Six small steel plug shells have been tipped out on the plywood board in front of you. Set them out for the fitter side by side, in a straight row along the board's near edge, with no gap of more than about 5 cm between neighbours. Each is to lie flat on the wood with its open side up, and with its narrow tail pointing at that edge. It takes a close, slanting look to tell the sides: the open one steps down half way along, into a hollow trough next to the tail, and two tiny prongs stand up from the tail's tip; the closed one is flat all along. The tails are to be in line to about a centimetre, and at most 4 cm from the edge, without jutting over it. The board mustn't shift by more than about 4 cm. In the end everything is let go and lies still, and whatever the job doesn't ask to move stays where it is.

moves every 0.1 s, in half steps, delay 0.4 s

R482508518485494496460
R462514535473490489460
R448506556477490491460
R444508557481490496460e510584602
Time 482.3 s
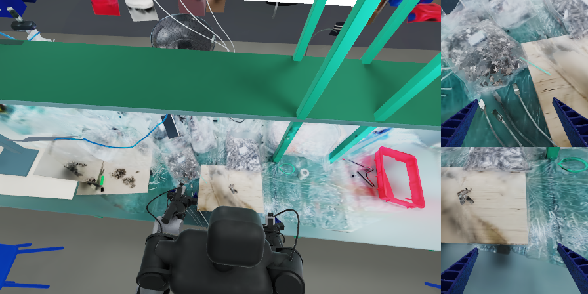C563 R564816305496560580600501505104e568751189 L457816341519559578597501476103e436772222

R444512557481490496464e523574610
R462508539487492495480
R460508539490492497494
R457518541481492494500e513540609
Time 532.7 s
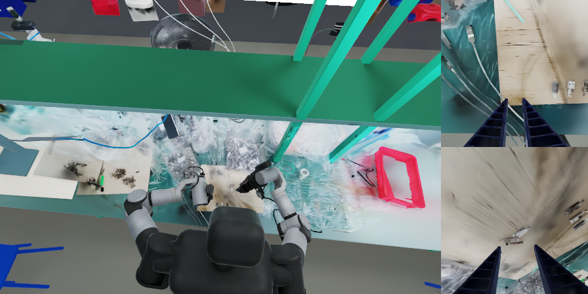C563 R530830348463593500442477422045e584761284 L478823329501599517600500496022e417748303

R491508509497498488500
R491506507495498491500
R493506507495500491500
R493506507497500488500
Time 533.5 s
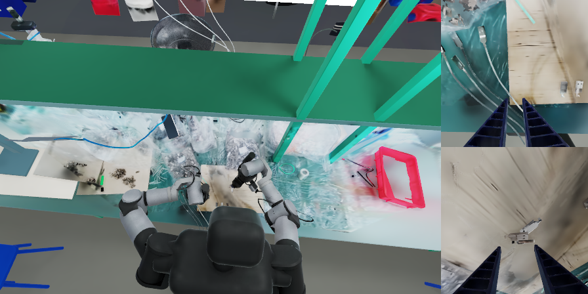C563 R526835353479598494440482422045e570755296 L474822330501599517600500496022e413745303

hold
R496498500
hold
hold
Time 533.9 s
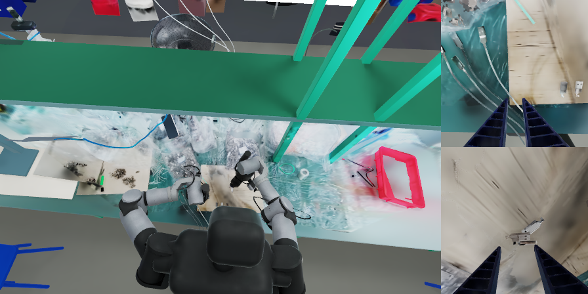C563 R525835354484598492439484423045e566753299 L474822330501599517600500496022e413744303

hold
hold
R516494484 L521506512493488493500
R533488468 L543510521486474486500
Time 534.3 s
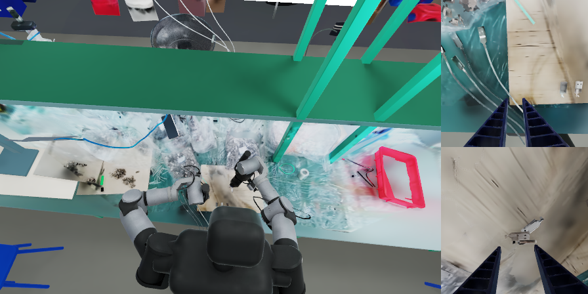C563 R525835354483598492439484422045e567753298 L474822330501599517600500496022e413745303

R547486456 L558512533486472486500
R547482452 L561514537489478489500
R545482454 L559512535489480489500
R545484454 L558512533487480489500
R547482452 L561514535487478489500
R545484456 L556514532489480491500
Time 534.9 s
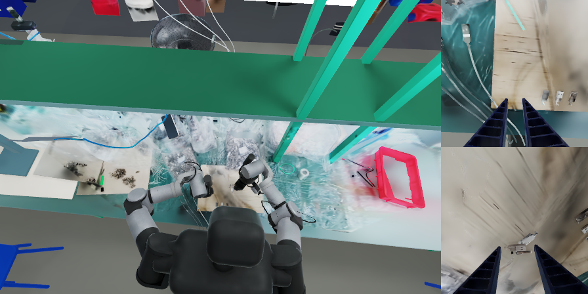C563 R532833348484598492440484422045e576756293 L483824334507599509599492511022e419747305

R545482456 L528508519489454495500
R549482452 L509502505488426499500
R545484456e556484465 L498502498488432499500e506528479
R543484457e558478465 L502502496488430499500e505534475
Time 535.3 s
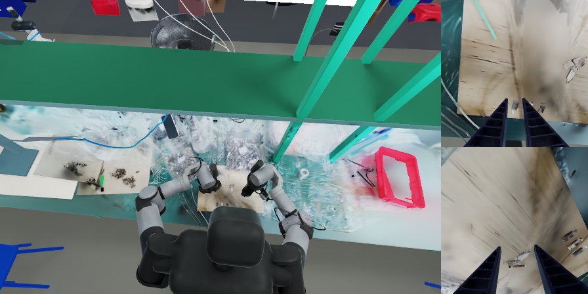C563 R541829338484598492440484422045e588759285 L495827341514599502595486527022e430750308

R549482454 L504502496486416500500
R538486461 L504502496490434499500
R531488470 L502502496490426497500
R529488470 L502500496486402498500
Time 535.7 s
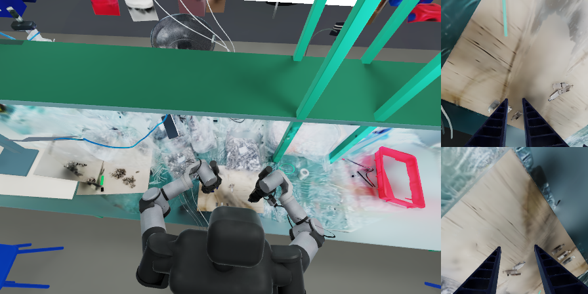C563 R550825330483598492440484422045e598757277 L497827343514599501572489568022e433754307

R522494481e528478485 L503500494482394498500
R507498493e518480498 L504500496482394498500
L527508509483432496500
L553516522485468492500
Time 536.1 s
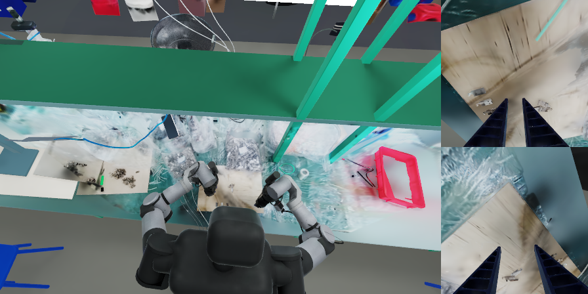C563 R558823322483598492440484422045e606755270 L497827343514599501519496598022e434759303

L556514530487482491500
L545514525485484494500
L541514521487484495500
Re509488505 L534514518489486495500
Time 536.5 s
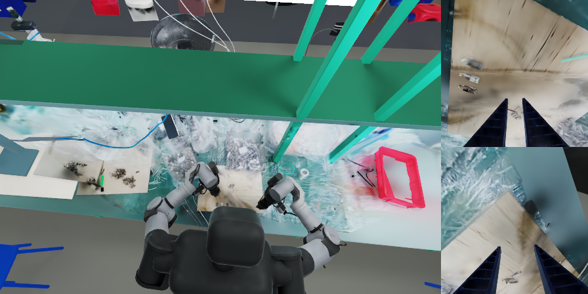C563 R559822321484598492440484422045e609752269 L501828344517599498460508591022e439762300

Re509486505 L528512513492488497500
L521508510492492497500e522476520
L519508506492492497500e518476520
L507510509492490499500
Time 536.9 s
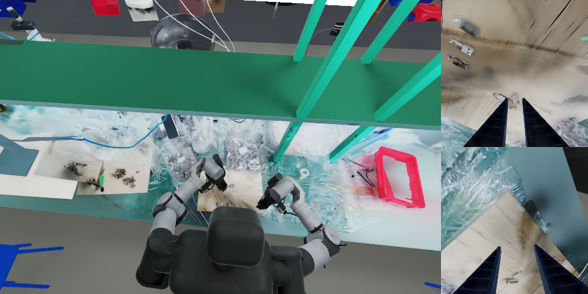C563 R559822321483598492439483422045e609752269 L511831350522597492450518585022e450759304

L506510503492490499500
L512506503494492499500
L512506503494492499500
L512506503494494497500
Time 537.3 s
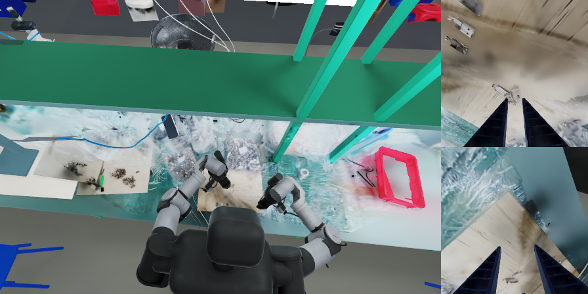C563 R560822321484598492439484422045e610750269 L515833352525596488445524580022e455755308

L510508501494494497500
L506504499496496498500
L504502498e501490506
Le497494506
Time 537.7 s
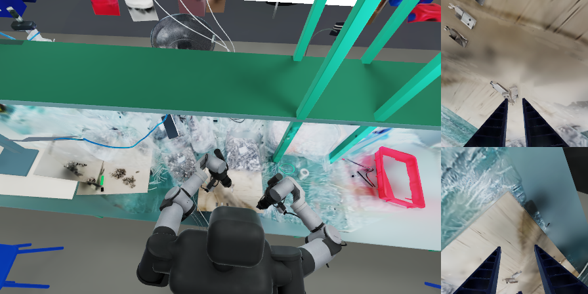C563 R560822321484598492439484422045e610750269 L517834353527595485441528576022e459753309

L494504501
hold
hold
hold
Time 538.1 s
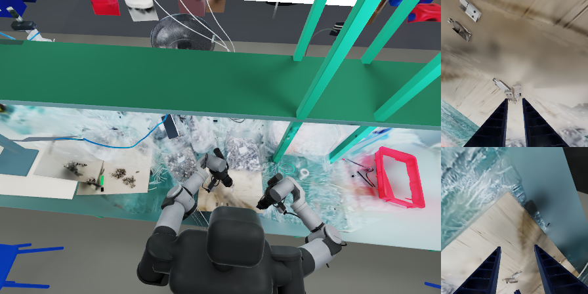C563 R560822321484598492439484422045e610750269 L518835353529594484440531573022e461751310

hold
hold
hold
hold
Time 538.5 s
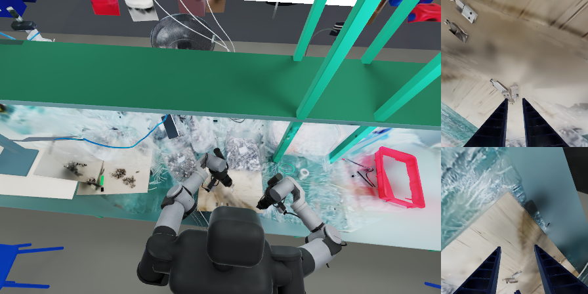C563 R560822321484598492439484422045e610750269 L518835354528595484440530574022e461751310

L500504496
L501508494
L501508494
L502508498
L504510498
L502508500
